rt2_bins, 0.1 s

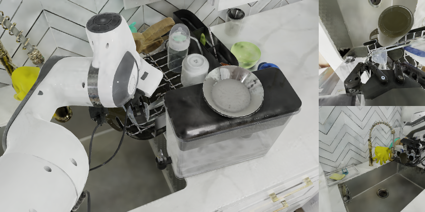R 670 284 105, 14 -9 -99, 75 66 4, 61. Camera 259 7 832, 51 27 -82, 46 -89 -1

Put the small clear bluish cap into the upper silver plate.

0 128 128 128 128 128 128 76
